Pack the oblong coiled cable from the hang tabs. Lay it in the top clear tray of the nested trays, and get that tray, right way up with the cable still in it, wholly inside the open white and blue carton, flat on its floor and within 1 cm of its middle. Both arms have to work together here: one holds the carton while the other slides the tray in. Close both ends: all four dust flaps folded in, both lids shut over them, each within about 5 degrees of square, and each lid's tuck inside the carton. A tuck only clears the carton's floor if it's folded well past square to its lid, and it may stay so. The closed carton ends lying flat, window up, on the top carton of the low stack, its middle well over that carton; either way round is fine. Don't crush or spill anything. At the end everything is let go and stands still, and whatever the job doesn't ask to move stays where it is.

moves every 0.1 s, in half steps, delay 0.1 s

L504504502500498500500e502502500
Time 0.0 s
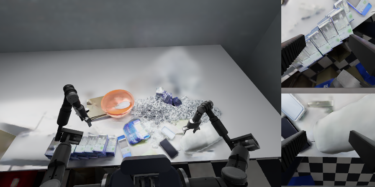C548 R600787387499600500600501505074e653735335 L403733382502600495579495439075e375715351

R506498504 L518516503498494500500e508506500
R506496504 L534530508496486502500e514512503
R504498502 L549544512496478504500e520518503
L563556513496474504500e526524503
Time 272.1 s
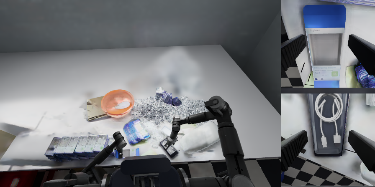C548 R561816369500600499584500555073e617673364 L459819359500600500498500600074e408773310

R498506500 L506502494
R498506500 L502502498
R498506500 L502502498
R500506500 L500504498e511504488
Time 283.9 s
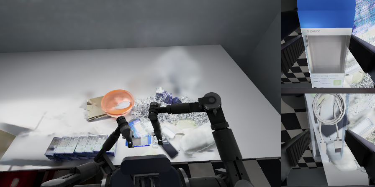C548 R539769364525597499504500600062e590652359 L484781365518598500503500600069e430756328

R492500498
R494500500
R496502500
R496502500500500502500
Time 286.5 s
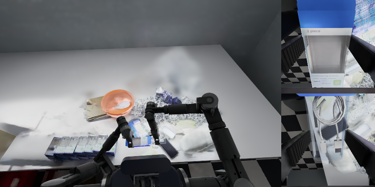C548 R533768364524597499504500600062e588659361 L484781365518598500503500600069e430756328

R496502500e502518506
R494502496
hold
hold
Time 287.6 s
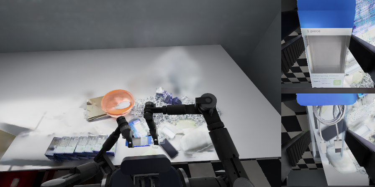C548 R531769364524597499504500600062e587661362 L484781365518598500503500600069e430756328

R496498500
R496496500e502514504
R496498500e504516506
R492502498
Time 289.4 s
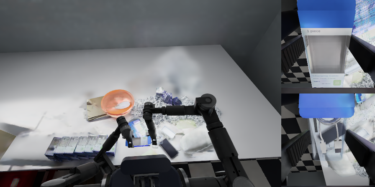C548 R528770365521598500504500600062e587666363 L484781365518598500503500600069e430756328

R492502500
R492502500500500502500
R494502500e506516504
R494502500e506516504
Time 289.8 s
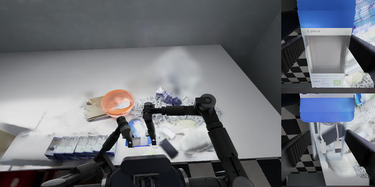C548 R526770365520598500503499600062e587667363 L484781365518598500503500600069e430756328

R492504498498500502500
R496502500
R496502500
R496502500500500502500
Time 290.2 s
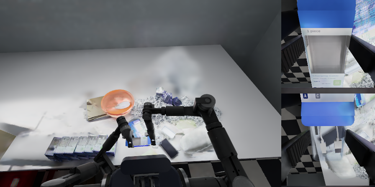C548 R525771365519598499504500600062e587669364 L484781365518598500503500600069e430756328

R496500500
R496500500
R494502500
R494502500
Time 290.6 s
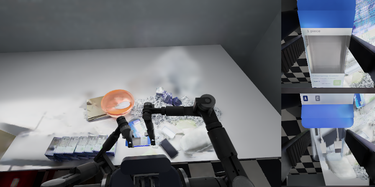C548 R524771365519598499504500600062e587669364 L484781365518598500503500600069e430756328

R494502500e504514504
R496502500500500502500e506516504
R494502498
hold
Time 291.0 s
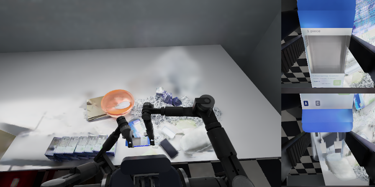C548 R523771365518598499504500600062e587671364 L484781365518598500503500600069e430756328

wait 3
R500500500500500500514
R500500500500500500514
R500500500500500500511
hold
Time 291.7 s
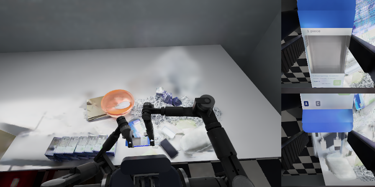C548 R523771365518598499504500600073e587671364 L484781365518598500503500600069e430756328

hold
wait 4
R502492500502500504500
R506482500502500506500
R510476500500500508500
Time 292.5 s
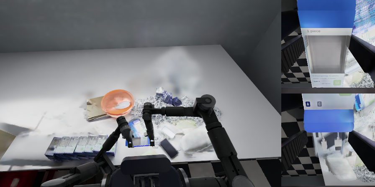C548 R524770364516599500503500600073e589670364 L484781365518598500503500600069e430756328

R508472502500502510500
R506482502502502506500
R504492502
hold
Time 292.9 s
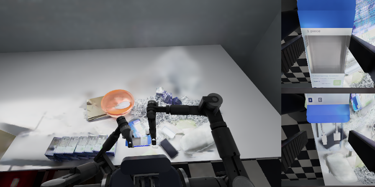C548 R525767364511599500504500600073e595668364 L484781365518598500503500600069e430756328

hold
hold
R508498500499500514492
R516496501501500528492
R528494501502500532483
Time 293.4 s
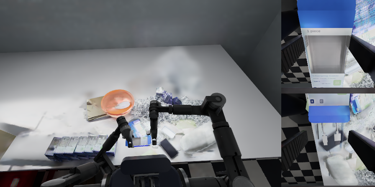C548 R525766364501600500504500600066e604669364 L484781365518598500503500600069e430756328

R530494501500500532483
R530494501500502532483
R528494501500504534491
R528494501500502532500
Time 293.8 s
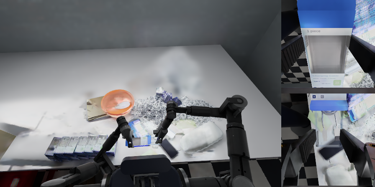C548 R529764364475597501503500600043e630673359 L484781365518598500503500600069e430756328

R530496501500502532500e619524450
R528498499500502532500e611526441
R526500499500502532500
R524504499500504532500
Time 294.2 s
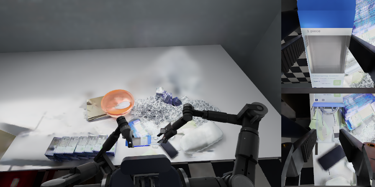C548 R533763364452588502502499600043e652680349 L484781365518598500503500600069e430756328

R524508499500504532500
R522508501500502532500
R522510499498504532500
R524514501498504532500
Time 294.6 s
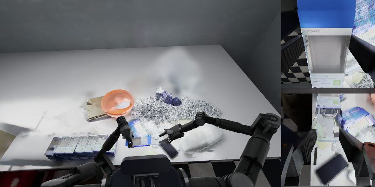C548 R535763364431573503503498600043e669690335 L484781365518598500503500600069e430756328

R522516499497502530500
R520518499497504530500
R518516497496504532500
R514516497497504518500
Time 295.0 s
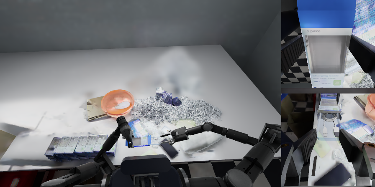C548 R538764363416553503502498600043e677700322 L484781365518598500503500600069e430756328

R512520497497502514500
R506510498499500520500
R508516498497502520500
R506518494497502516500
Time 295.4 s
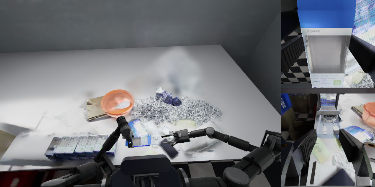C548 R539766364409542504503499600043e680709315 L484781365518598500503500600069e430756328

R504516496497502514500e501526482
R502512496499500512500
R500512496497500512500
R500510498498500510500
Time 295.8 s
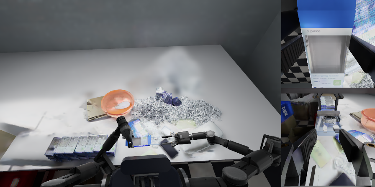C548 R540768364406533504504499600043e680715311 L484781365518598500503500600069e430756328

R500508498500500508500
R500506498500500506500e497530484
R500508498500500506500e495532484
R500508498500500506500
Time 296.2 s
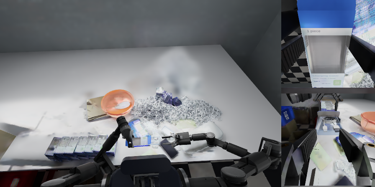C548 R540769364404527504504499600043e679720309 L484781365518598500503500600069e430756328

R500508498500500506500
R498506500500500506500
R498506498498500506500
R500504498500500506500e493532482
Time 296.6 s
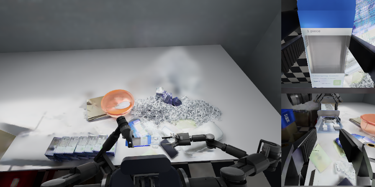C548 R540770363403523504504500600043e678724307 L484781365518598500503500600069e430756328

R500506500500500506500e493536480
R500508500500502506500
R498506498500500506500
R500506498500500506500
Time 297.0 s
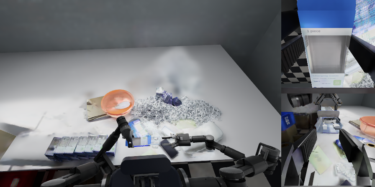C548 R540771363402519504504500600043e677730304 L484781365518598500503500600069e430756328

R500504500e491530484
Re493524486
hold
hold
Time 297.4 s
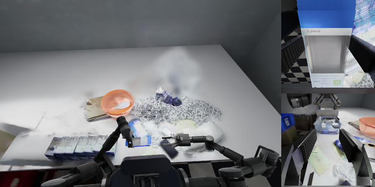C548 R540772364402518505505500600043e676733303 L484781365518598500503500600069e430756328

hold
hold
hold
R492502500500500500494
R484506499500500500494
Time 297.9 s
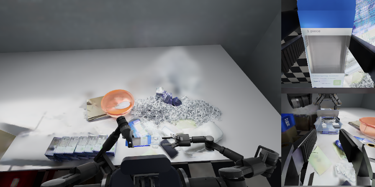C548 R540772364402517505505500600041e676733303 L484781365518598500503500600069e430756328

R476500501
R472494501
R472490501e484524503
R472490501e484524501
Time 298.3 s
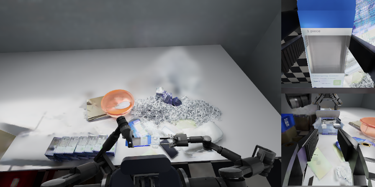C548 R534771364402518505505500600037e674736304 L484781365518598500503500600069e430756328

R472492501
R484494499
R482498499
R476504501
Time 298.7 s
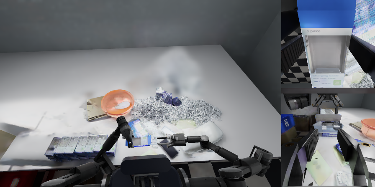C548 R530770364402517505505500600037e671739305 L484781365518598500503500600069e430756328

R474504501
R476502501
R478500501
R480502501
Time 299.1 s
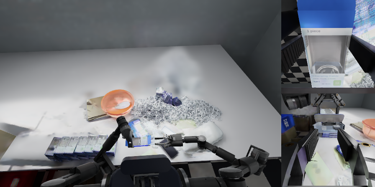C548 R525771364402517505505500600037e669741307 L484781366518598500503500600069e430756328

R486502501
R486500501
R486500501
R486500501
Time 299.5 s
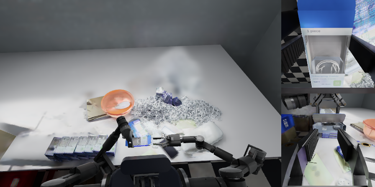C548 R522772364402517504504500600037e667743309 L484781366518598500503500600069e430756328

R488502499
R488500499
R488500501
R490500502
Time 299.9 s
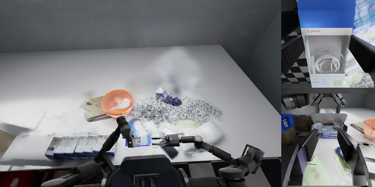C548 R520772364402517504504500600037e665744310 L484781366518598500503500600069e430756328

R492500500
R492500500
R494500502
R494500502
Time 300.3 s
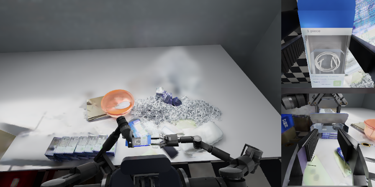C548 R518772364402517504504500600037e664744310 L484781366518598500503500600069e430756328

R494500500
R494500500
R496500500
R496500502
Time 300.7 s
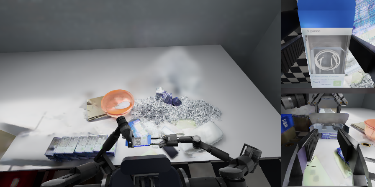C548 R517772364402517504504500600037e664745311 L484781366518598500503500600069e430756328

R494502502
R494500500
R494500500e500494508
R496500502e500494508
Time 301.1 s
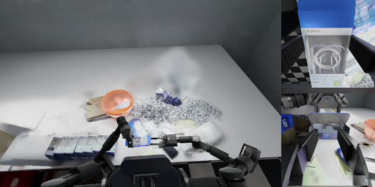C548 R516773365402517505505500600037e663745312 L484781366518598500503500600069e430756328

R496500500
R494500500
R496500500
hold
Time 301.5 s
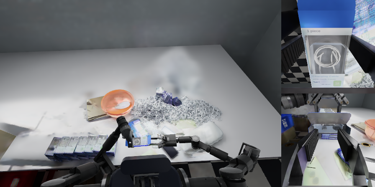C548 R515773365402518504504500600037e663745313 L484781366518598500503500600069e430756328

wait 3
R488500503
R478500505
R484498501
R494498500
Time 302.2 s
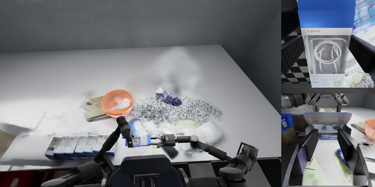C548 R513774365402518505505500600037e662745314 L484781366518598500503500600069e430757328

R510496498
R522494495
R522498497
R520498495
